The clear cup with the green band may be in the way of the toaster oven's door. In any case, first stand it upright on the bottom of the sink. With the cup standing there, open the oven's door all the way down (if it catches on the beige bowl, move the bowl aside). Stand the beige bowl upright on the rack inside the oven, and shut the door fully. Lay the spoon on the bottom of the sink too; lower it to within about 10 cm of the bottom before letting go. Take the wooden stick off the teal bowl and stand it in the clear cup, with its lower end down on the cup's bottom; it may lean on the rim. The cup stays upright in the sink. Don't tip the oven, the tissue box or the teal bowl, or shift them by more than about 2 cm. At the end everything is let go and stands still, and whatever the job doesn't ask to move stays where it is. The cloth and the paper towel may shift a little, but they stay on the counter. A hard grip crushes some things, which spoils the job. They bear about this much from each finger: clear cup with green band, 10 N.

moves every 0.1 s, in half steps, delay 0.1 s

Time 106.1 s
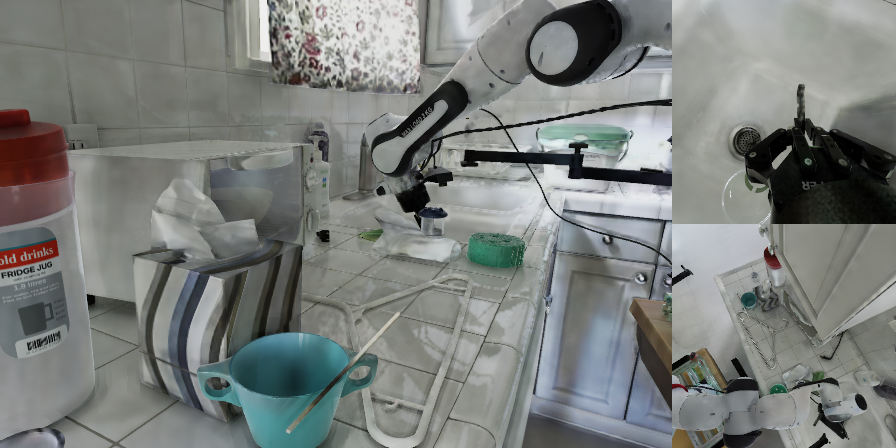C513 R566582518547588496495498400013e593471428

R512554514509504501490
R509544514509504501490
R507538515509504501490
R505536514509504501490
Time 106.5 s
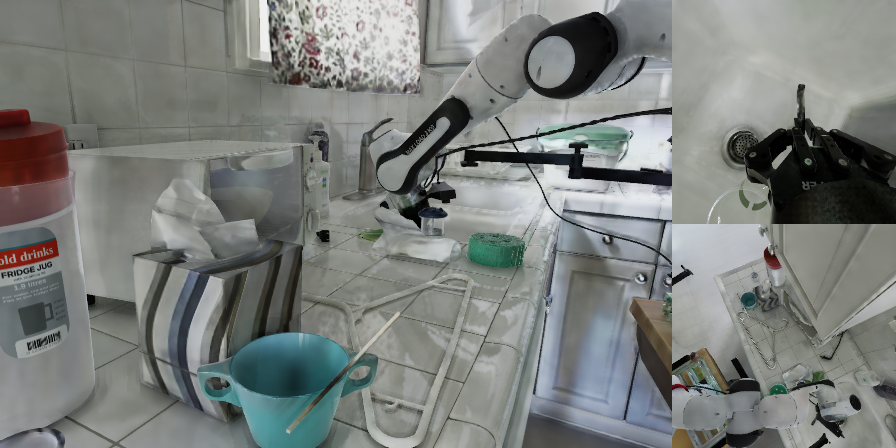C513 R567590518546589497494499400013e593475429

R505532514508504503490
R505528514506504502490
R505526514506504502490
R503524512506504502490
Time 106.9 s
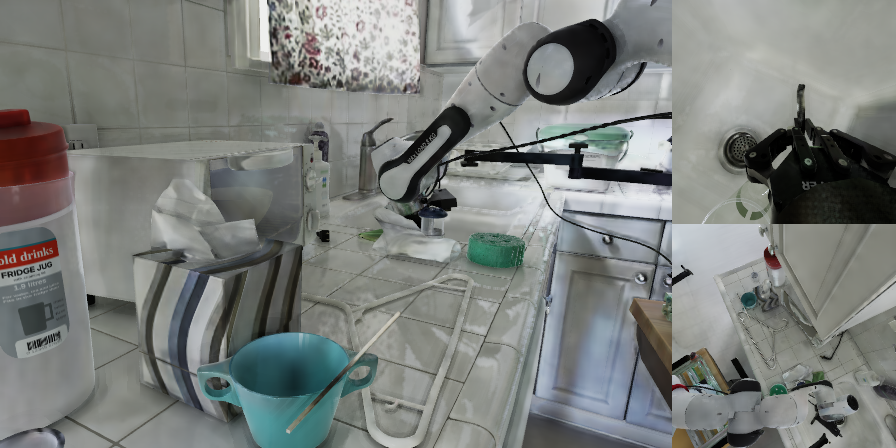C513 R568594518545589497494500400013e593477430

R501524513508504503490
R501522513506504502490
R501516513506504502490
R501510513506504502490
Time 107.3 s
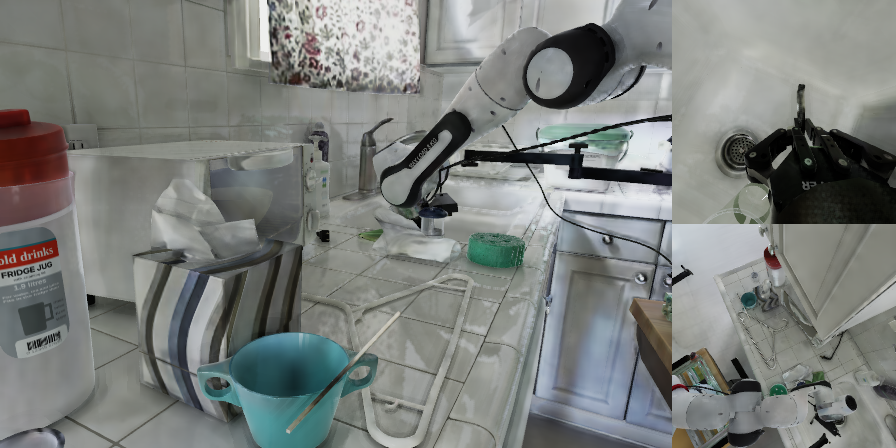C513 R568597518545589498493501400013e594478430

R497506515506502502490
R498504513506502502490
R498504513504502501490
R499504512
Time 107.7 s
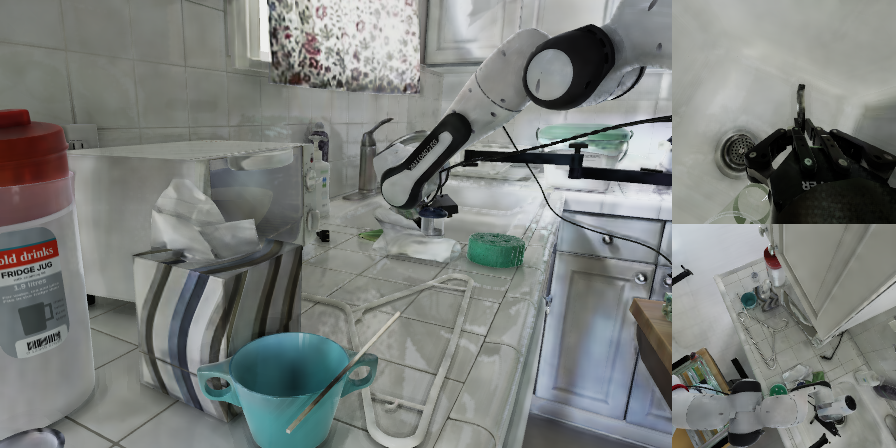C513 R568597518545590498493501400013e594479430

R499504512
R500504510
R500504507
R498502503
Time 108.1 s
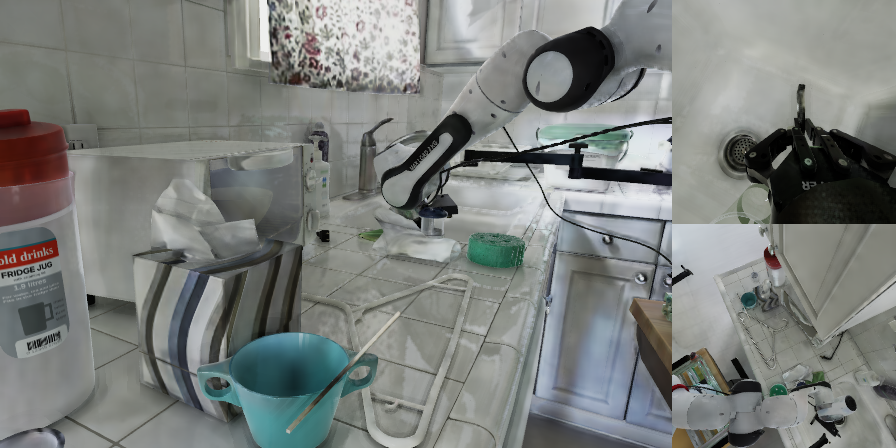C513 R568598520545590499492503400013e594479430

hold
hold
hold
hold
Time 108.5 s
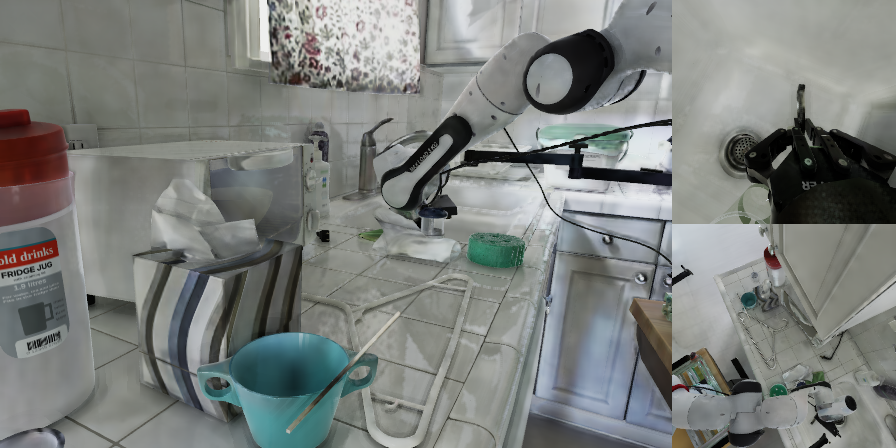C513 R568598520544590499492503400013e594480430

hold
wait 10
R502498497500500500517
R501498498500500500517
R501498498500500500516
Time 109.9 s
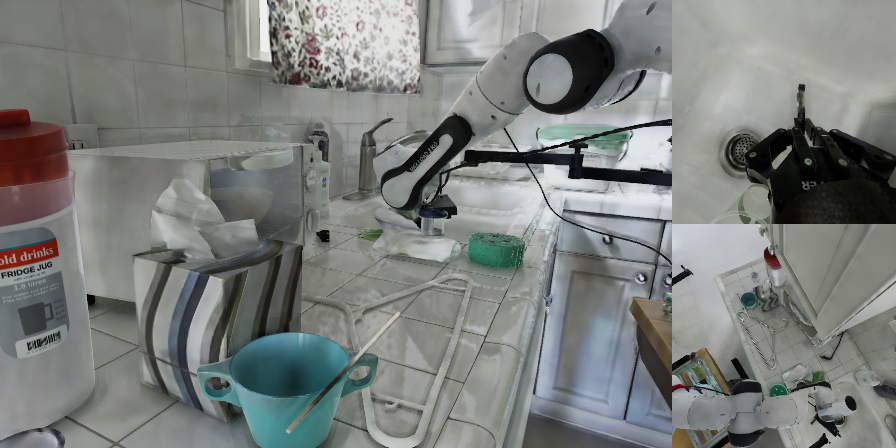C513 R568598520544590499492503400017e594480430

R501498498500500500509
R482456497
R461414496
R444374496
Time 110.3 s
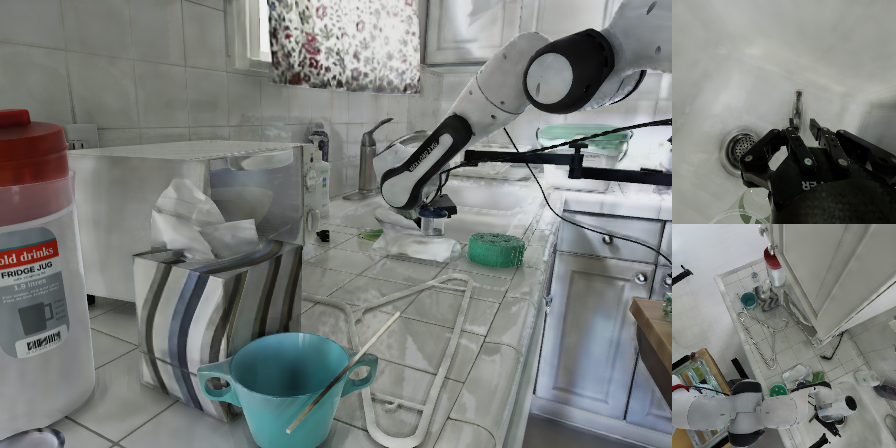C513 R567596520544590499492503400030e594478430

R430348494
R427342492
R430348491
R431358482498498503500
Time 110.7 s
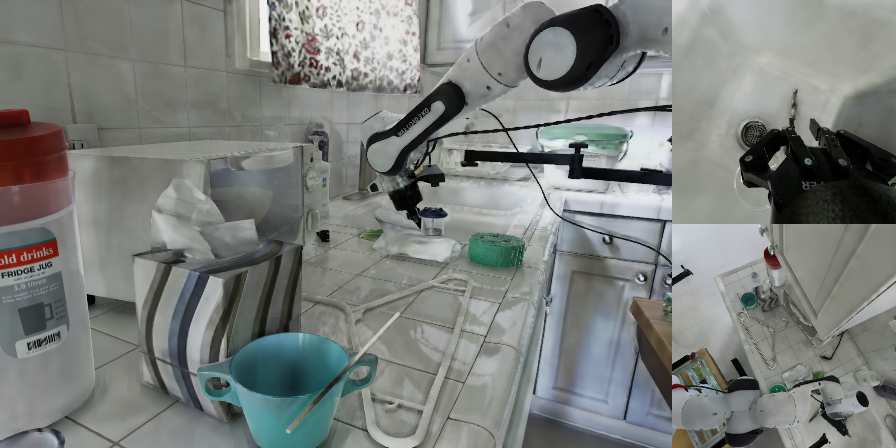C513 R558576520545590500492504400030e592472428

R430366477495496506500
R430378450489490515500
R431386428484484523500
R441410408479482529500
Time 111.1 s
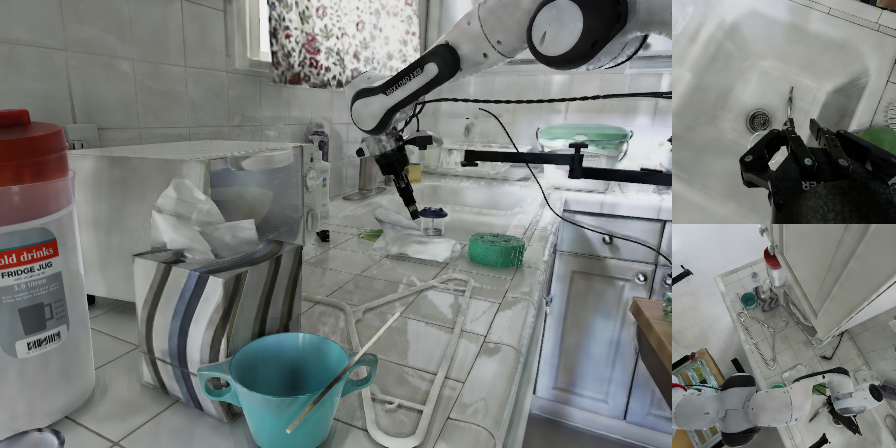C513 R546554516541591501495503400030e591462424

R457430395478482531500
R469446393478482531500
R477458392478480534500
R478464390478480534500
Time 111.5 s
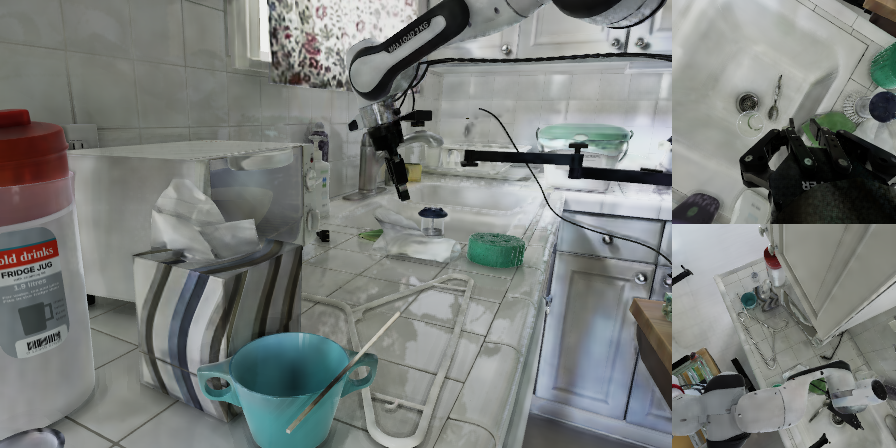C513 R539543504529595495504494400030e594447419

R480466392478480534500
R482466391481482533500
R481468390481482533500
R481468390482482532500
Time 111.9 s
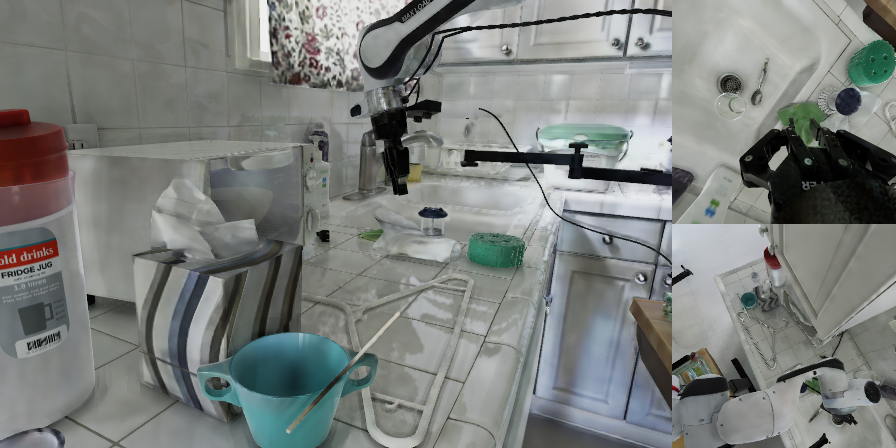C513 R535539492519598489514486402030e599436415

R489476416487486525500
R491478417490486525500
R488482415488486526500
R483482404487484528500
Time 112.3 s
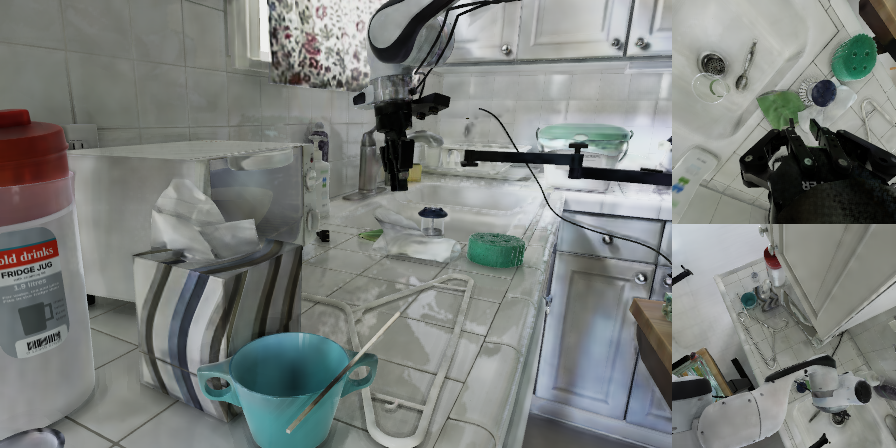C513 R532535478509598483524481405030e605427409

R488484425491488523500
R489484423491488523500
R488484417491486523500
R486484406490486525500
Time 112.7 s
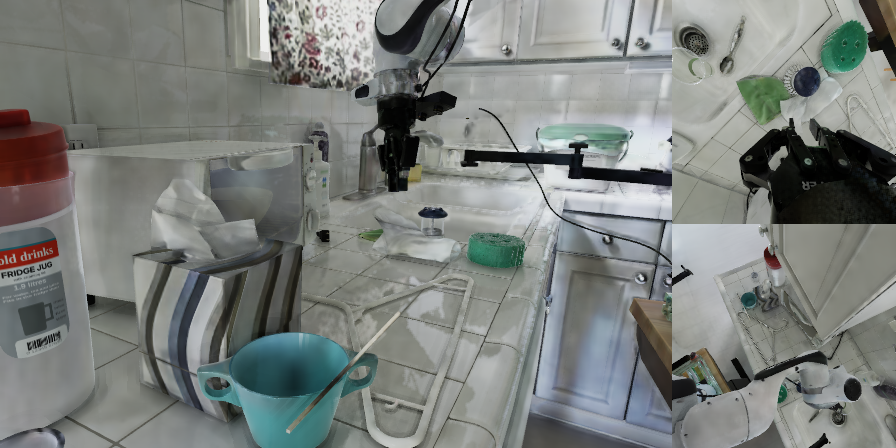C513 R530534468504598479532479408030e608422405

R491486427492490521500
R491488424493490520500
R490490421495488521500
R488492410494486523500
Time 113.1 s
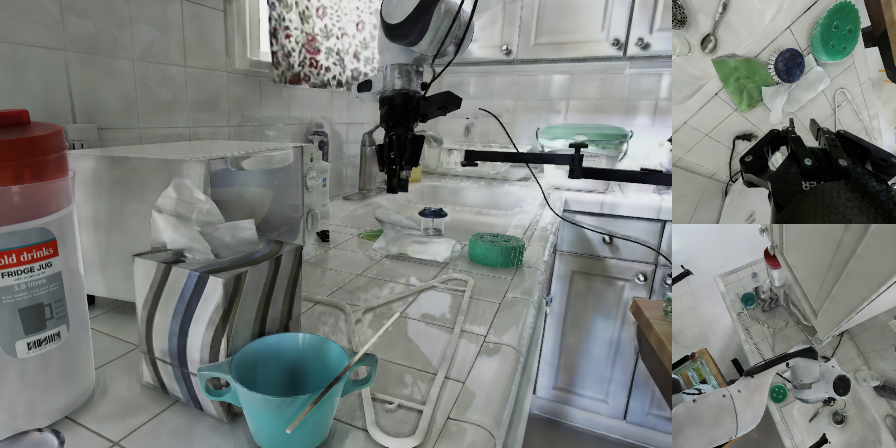C513 R528533456499597475540477411030e610418400

R492492430494490518500
R493490428494490518500
R489490426495488521500
R486490413494486523500
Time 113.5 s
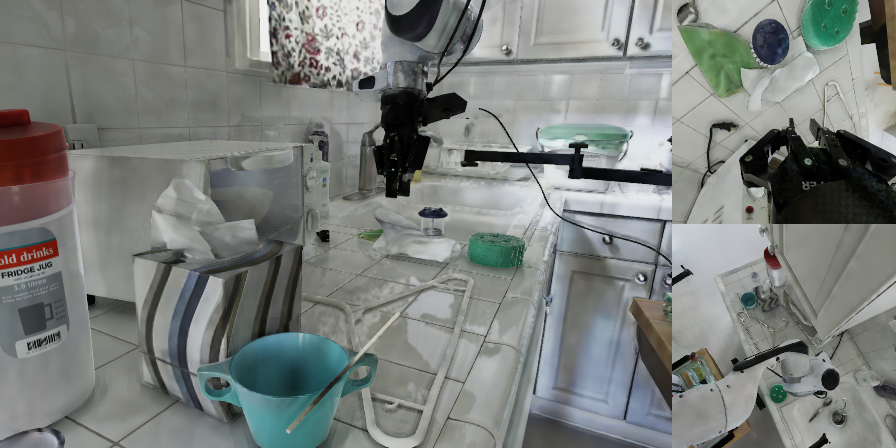C513 R526532442495595470549476416030e613414394

R489492433496490519500
R492490430496490519500
R489490426496490519500
R485490415495488521500
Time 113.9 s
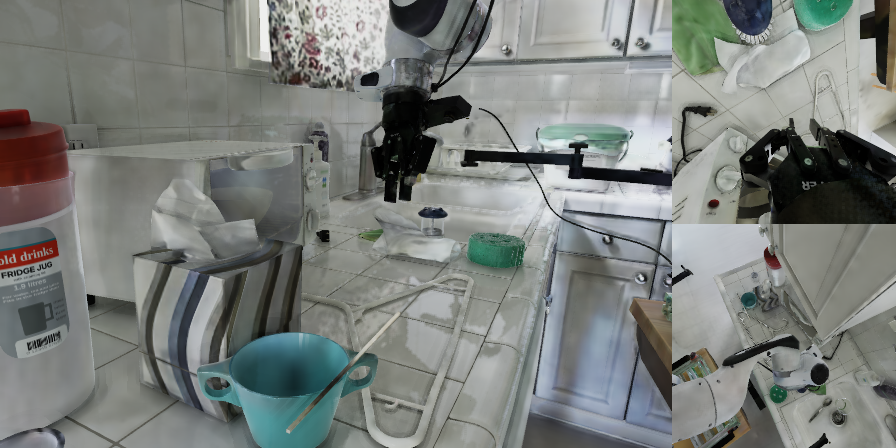C513 R525532432493594467555477420030e614412390

R488490435497492518500
R486490431496492519500
R486490428496490519500
R482490416495488521500
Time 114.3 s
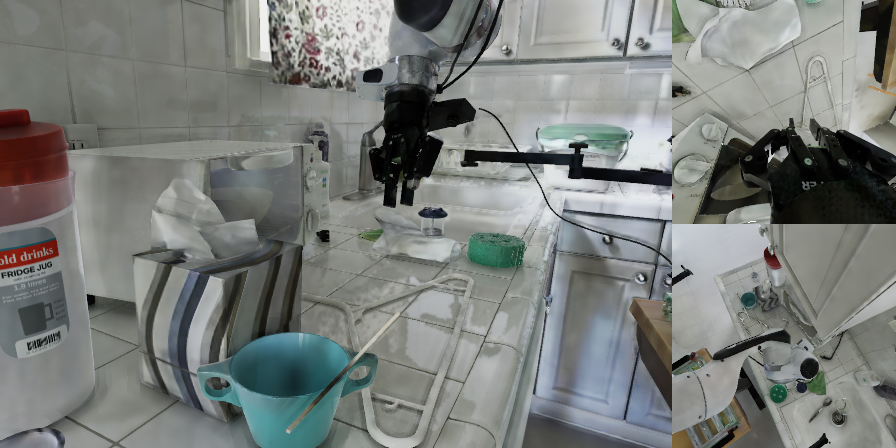C513 R523532420490593464562477425030e616410386

R485490435497492518500
R485490432496490519500
R484490429496490519500
R483490418495488521500
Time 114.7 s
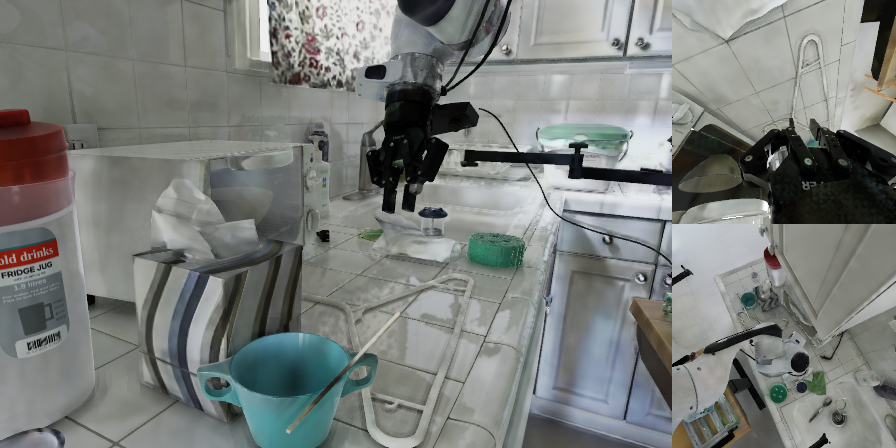C513 R521531407488590459569478431030e617409381

R484490437496492519500
R484490434496492519500
R483490431498492520500
R481492420496490522500
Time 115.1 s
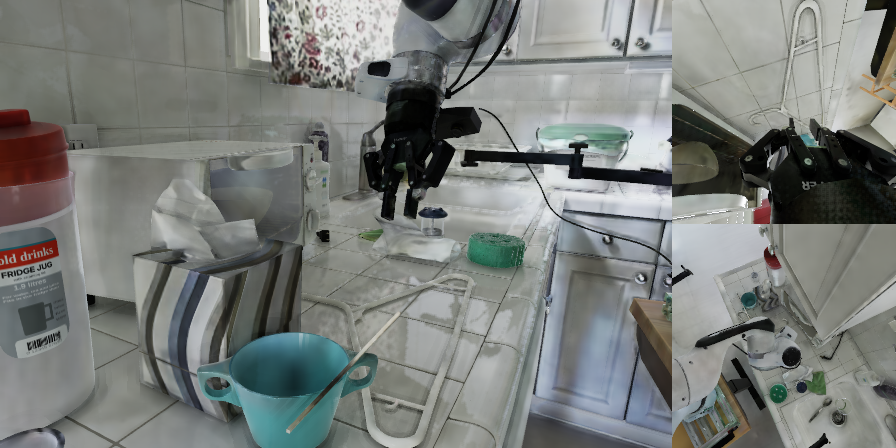C513 R520531395486588455575480437030e618407377

R483492438499492519500
R484494434499492519500
R483496431499492519500
R480496422498490520500
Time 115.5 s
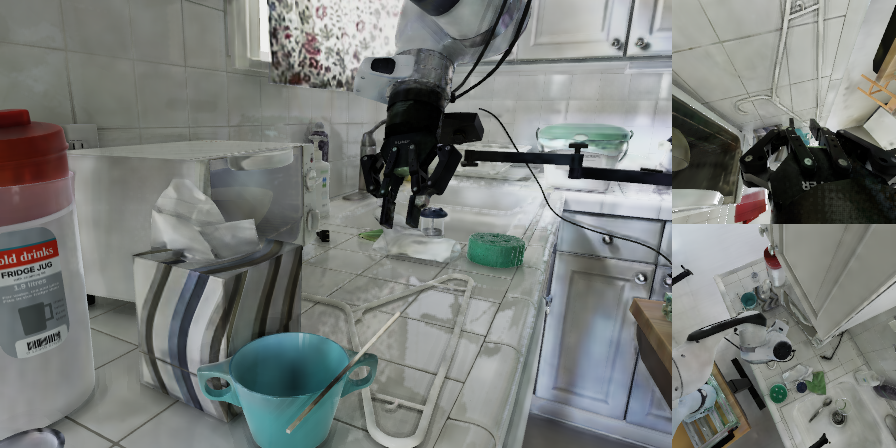C513 R518531385484587453579483442030e619407374

R483496441500494517500
R483500438502494518500
R484502434503492520500
R482504425503492520500
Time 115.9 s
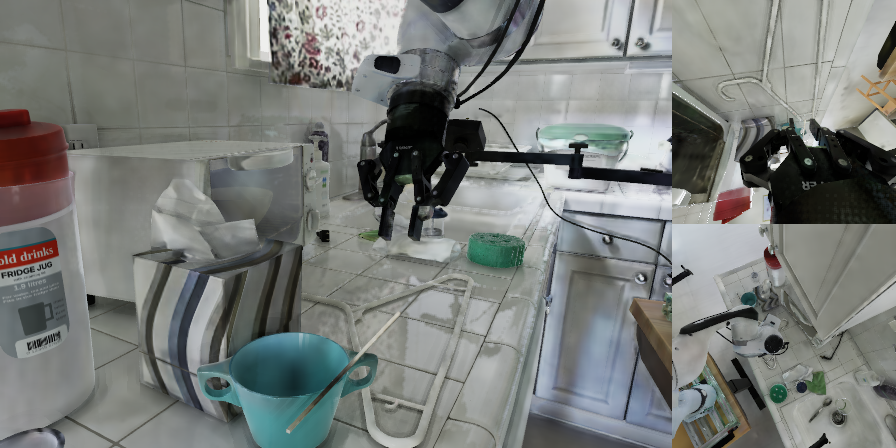C513 R517532373483585451584486447030e619406371

R485504439503494517500
R486502448503496517500
R487502461504498515500
R486502468504498515500
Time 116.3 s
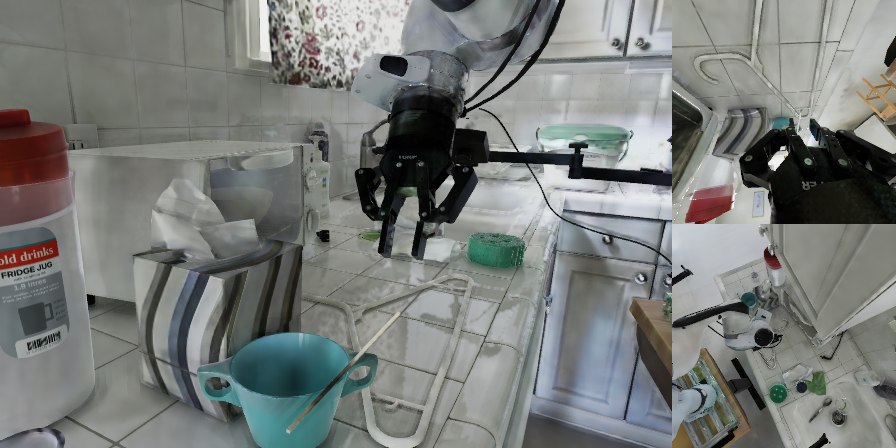C513 R516534361481585450588491453030e619406368

R488502472502500514500
R488500476503500512500
R487500483502502511500
R487498488502502511500
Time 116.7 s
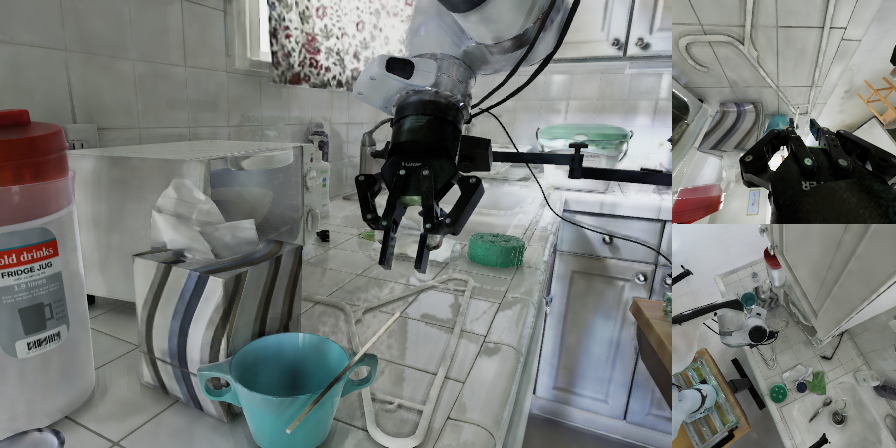C513 R516535356481585451589494455030e619406367

R487498488502502511500
R487498488502502511500
R487498488502502511500
R487498493501504508500
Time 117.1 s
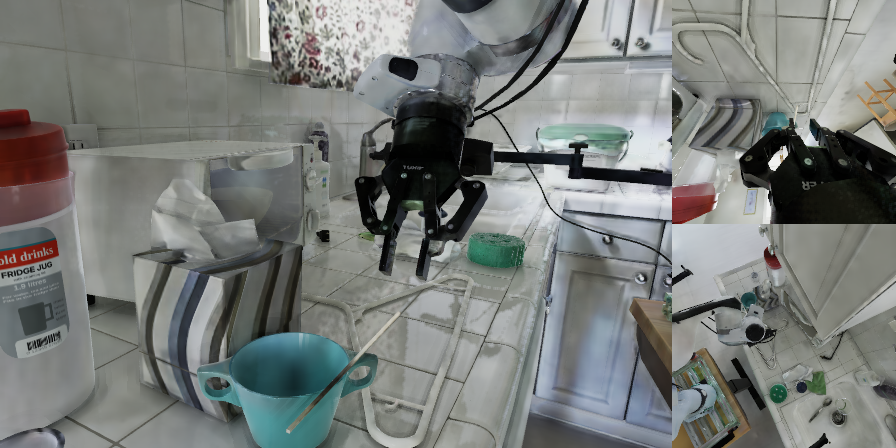C513 R515535353480585451590496457030e619406367

R488496499501504508500
R486496505501506508500
R487496508501506508500
R488494506500506507500
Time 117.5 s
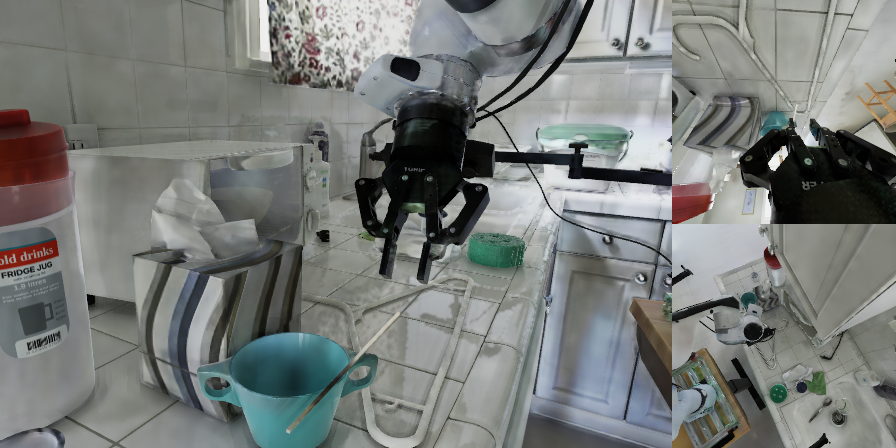C513 R515536352480585451590497457030e619406366

R488494506500506507500
R491496506501504506500
R495496504
R498496503
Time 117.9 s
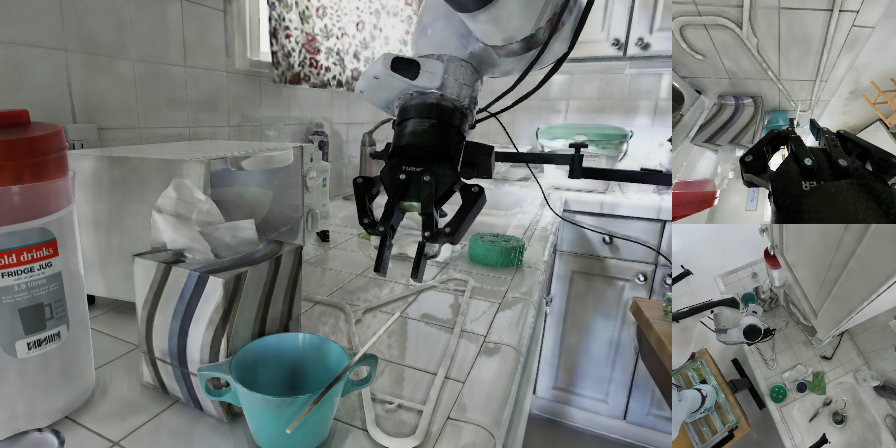C513 R514535353476584452589499455030e619406366

R500498503
hold
hold
hold
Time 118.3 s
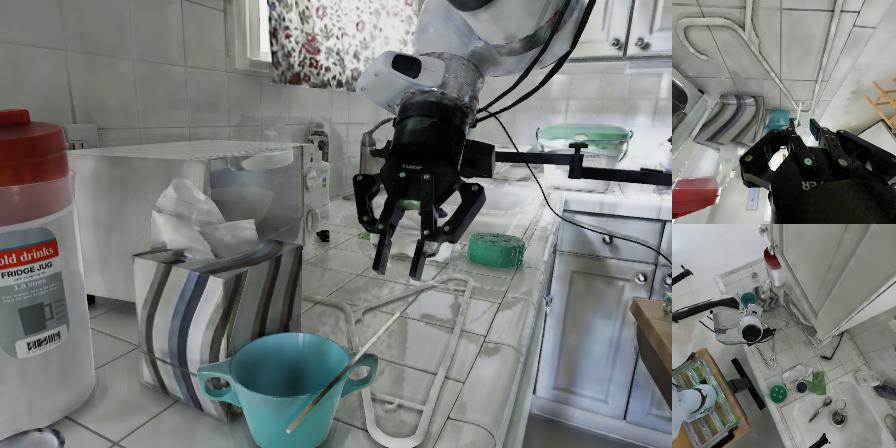C513 R514535353476584452589500455030e619406366

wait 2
R495518489
R493532483
R489544477
R486550478497502500500
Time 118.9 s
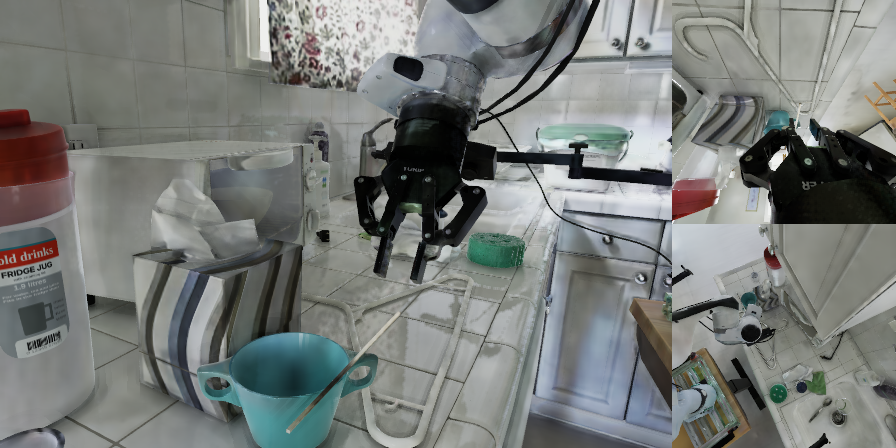C513 R514537352475585453589501455030e618406366

R486544482
R485538484
R483532485
R480528483
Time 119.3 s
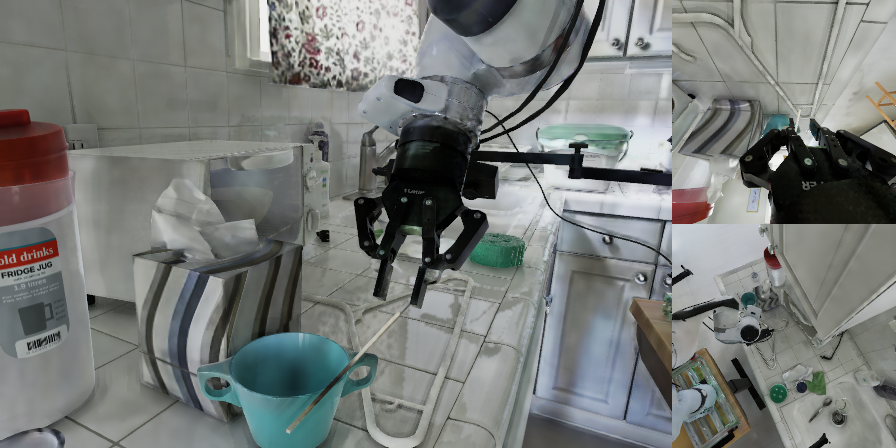C513 R514542350475585453589500454030e615408368

R480524480
R477524481
R475522480
R475518484
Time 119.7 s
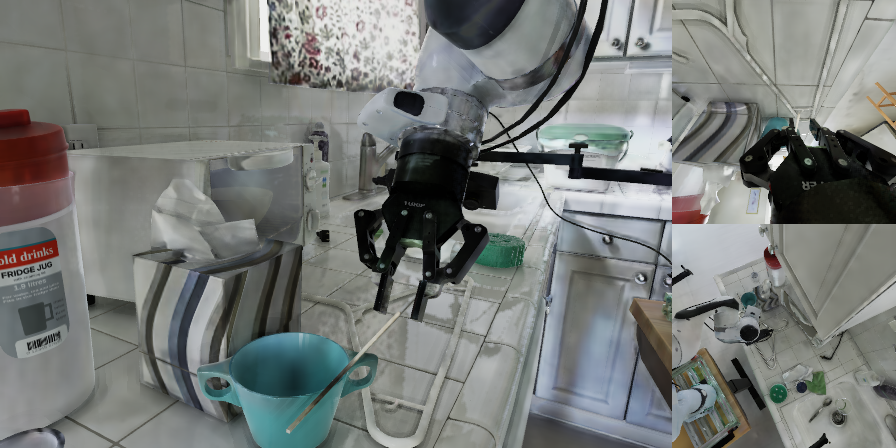C513 R514545349475585453589500454030e612408369

R478514486
R478510489
R480506490
R480506490
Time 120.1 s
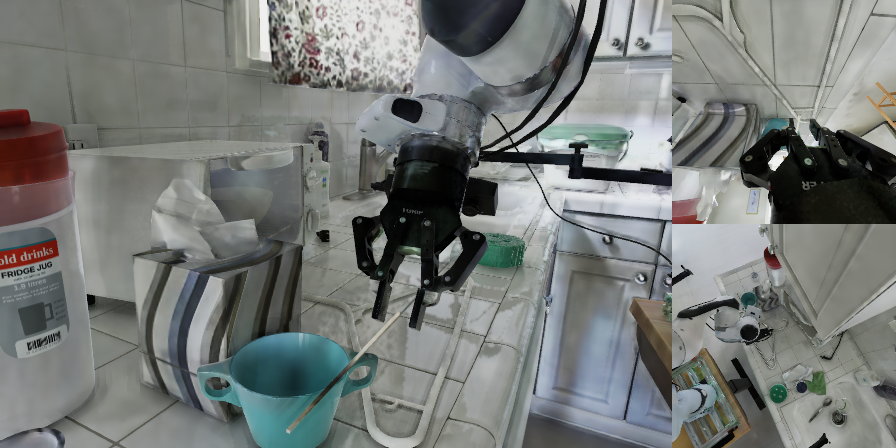C513 R513546348475585453589500454030e611409370

R480504490
R483506493
R488506496
R493504500
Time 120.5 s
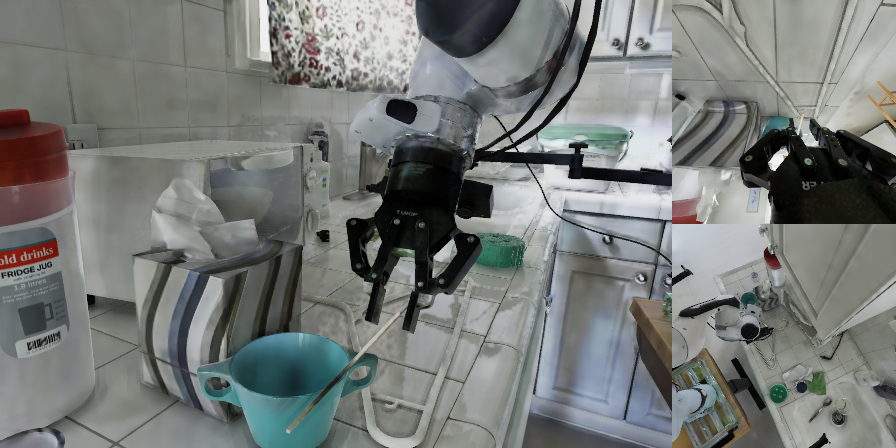C513 R511546347475584452589500454030e610410371

hold
hold
R502496504
R503496502
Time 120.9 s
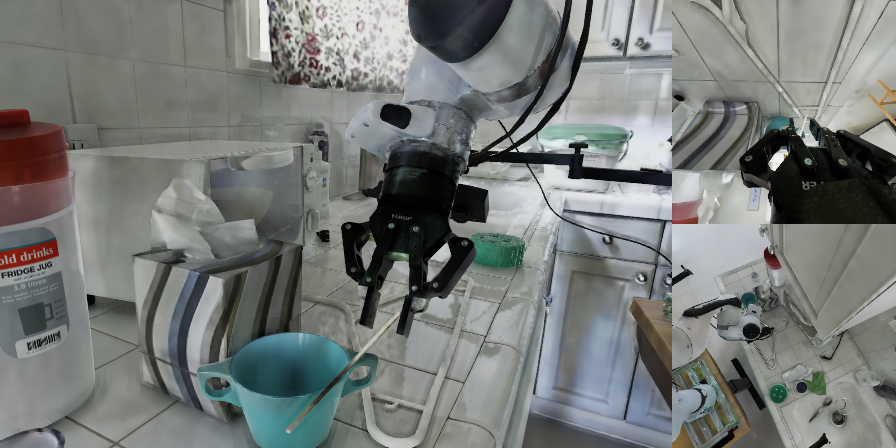C513 R510547347475584451589500454030e608410372

R504496501
R504496501
R504496501
R504496501
R504496501
R504496501
R504498501
R504498501
R506498499
R506500499
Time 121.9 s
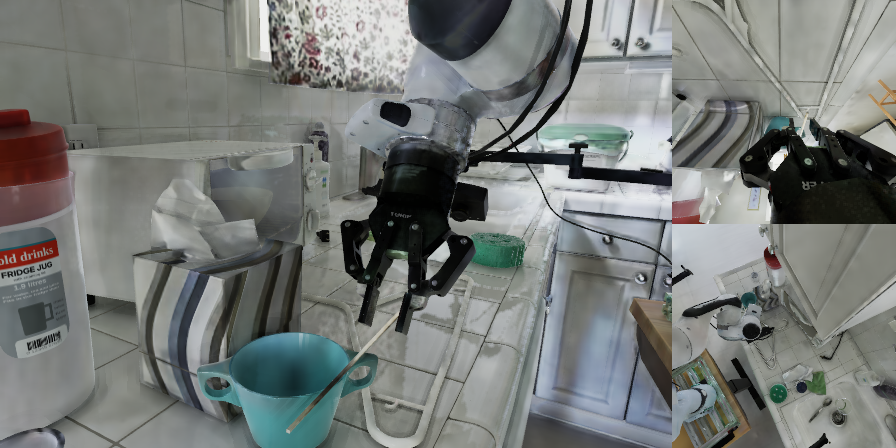C513 R510546347474584452589500454030e609410372

R506500499
R506502499
R504500498
hold
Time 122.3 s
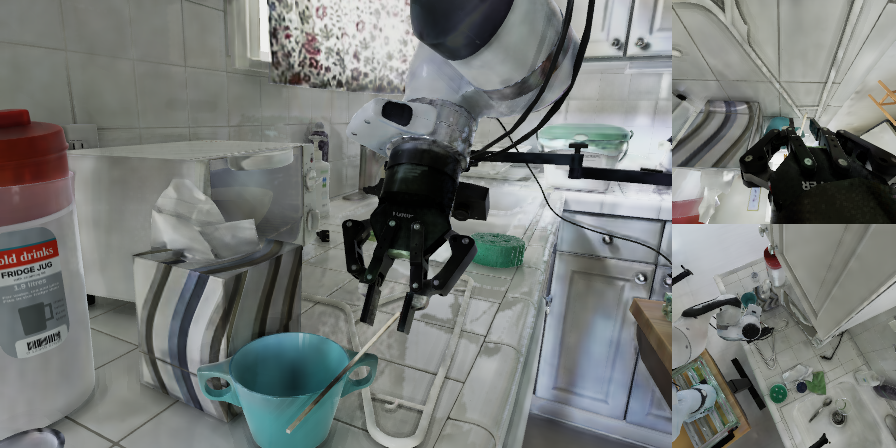C513 R511546347474584452589500454030e609410372

hold
hold
hold
R500500500501500498470
R500500500501500498470
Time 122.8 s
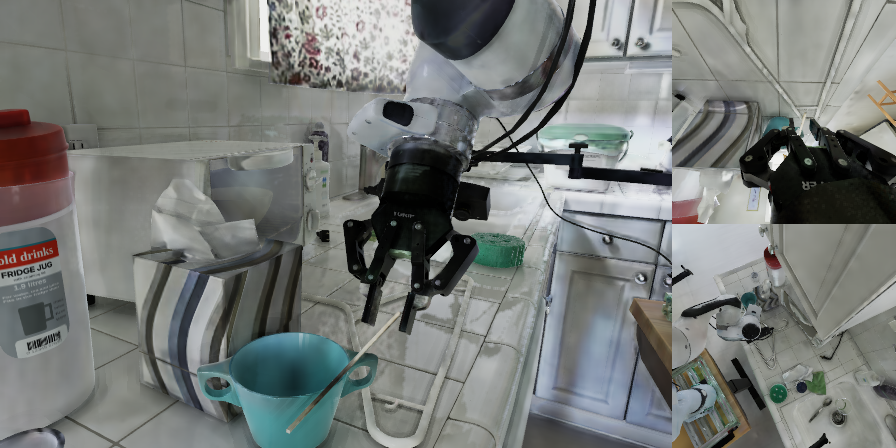C513 R511546347475584452589500454028e609410372

R500500500501500498473
R500500500501500498482
R500500500501500498492
hold
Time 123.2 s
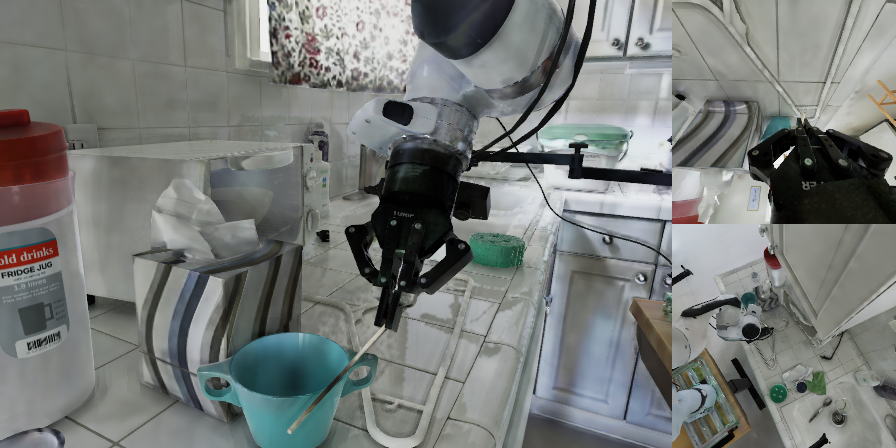C513 R511546347475584452589500454003e609410371

R502472504
R503444507
R503416520500498503497
R502398531
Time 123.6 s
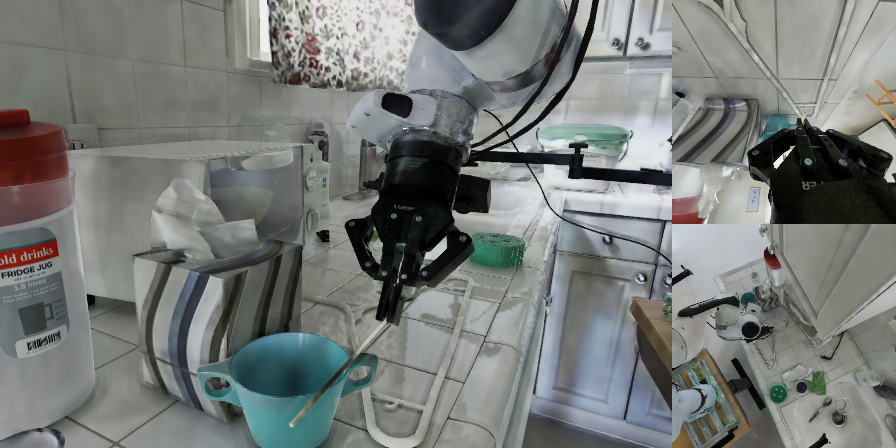C513 R511541347476584451589499454003e613408369

R501398567505490511497
R501406597508482516497
R499426610509478519497
R494444611508476520497
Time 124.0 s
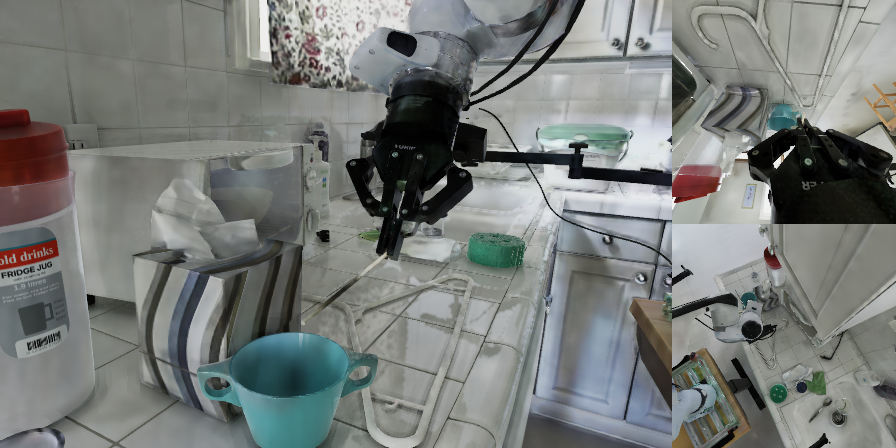C513 R511528355475584453591504459003e621405364

R489456603506476519497
R487474572504482515497
R486480571505484511497
R488482575506486509497
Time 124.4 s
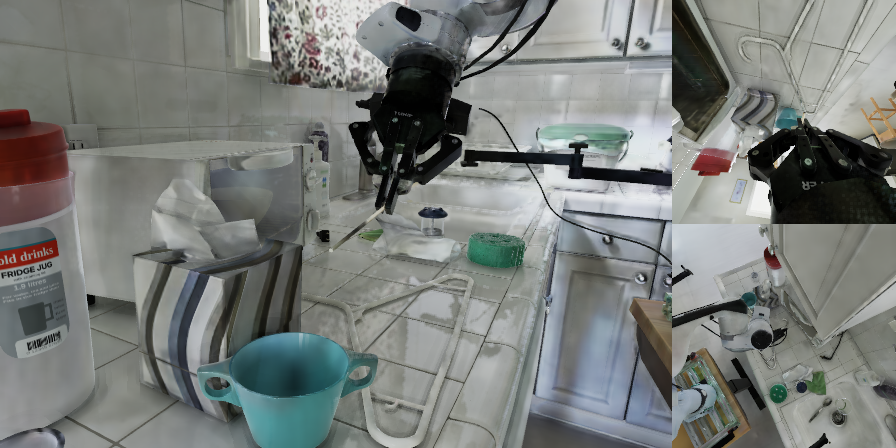C513 R512521370472584454594513467003e625405364

R488478588509486509497
R487484572506490509497
R488486578505492506497
R490490582506494505497
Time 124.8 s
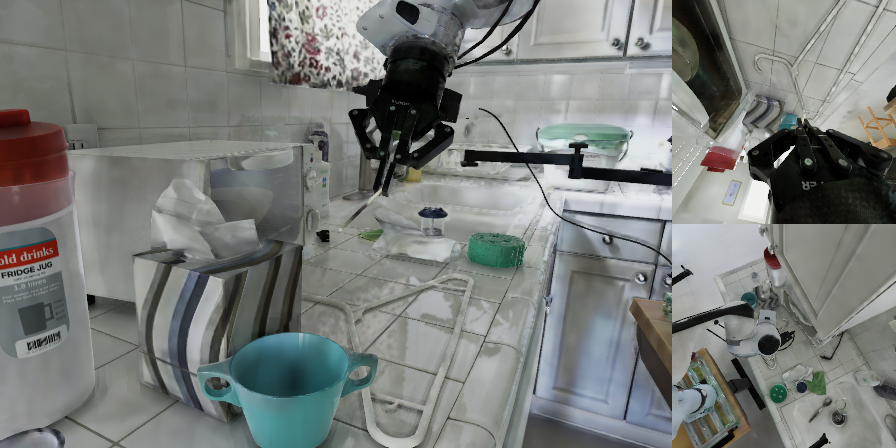C513 R512519381472586457594516471003e625405366

R491492595509494504497
R489496576506496505497
R490500579506498502497
R491504585508500499497
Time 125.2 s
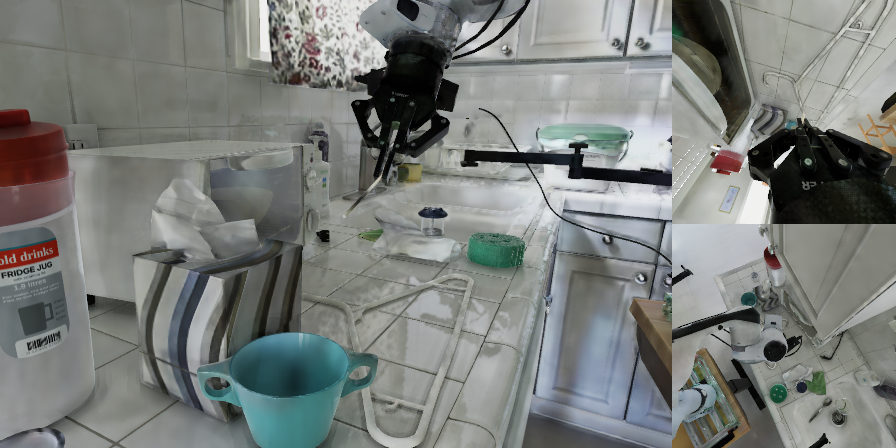C513 R513517391472588462594518472003e626405367

R492504596510500497497
R488504578507502497497
R489506581507504497497
R490508586508506496497
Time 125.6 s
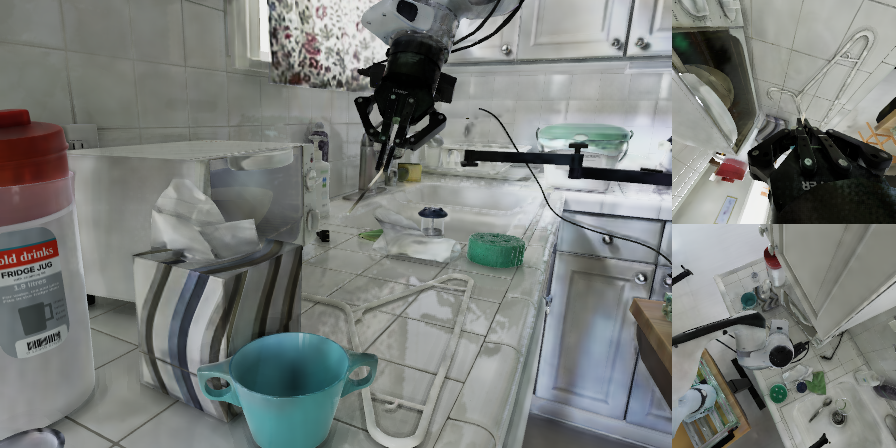C513 R514516402473591468594518472003e625405369

R490510599509508494497
R487510579505506496497
R486510584508506496497
R487512589508508496497
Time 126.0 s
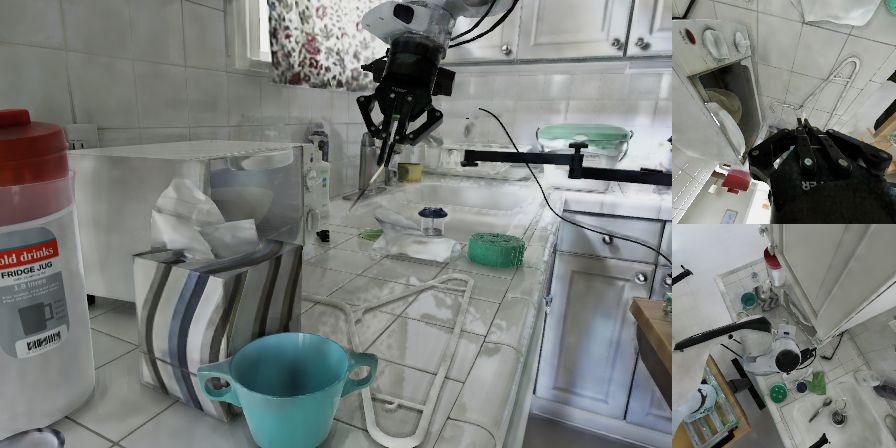C513 R516516415475593474594517469003e624405372

R491512602512508494497
R486512584508508496497
R486512588508508496497
R485514593510508497497
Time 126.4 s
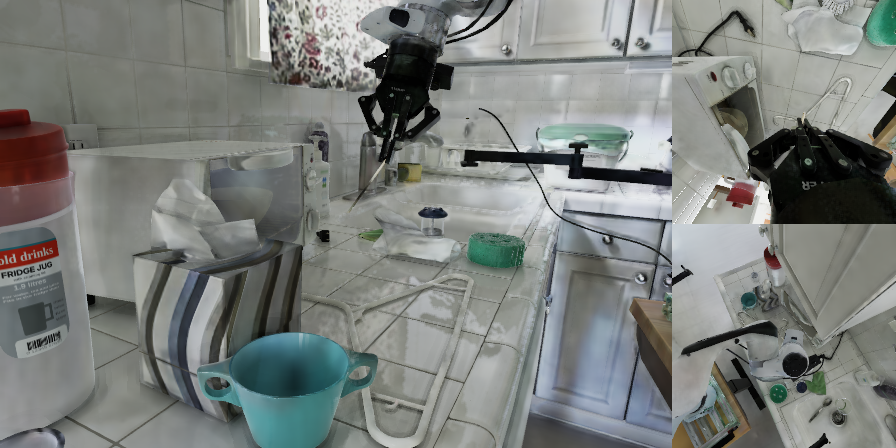C513 R518515426478596481593515466003e623406375

R487514604512508497497
R483514584508506499497
R484516590508508499497
R484516594510508497497
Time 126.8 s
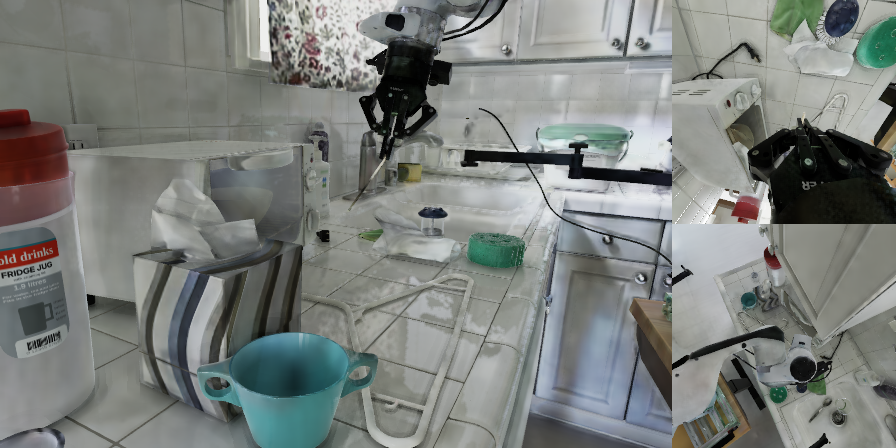C513 R519515436480597487592514464003e621407378

R486516608514510495497
R484516587511506498497
R483516592511506498497
R485518595511508498497
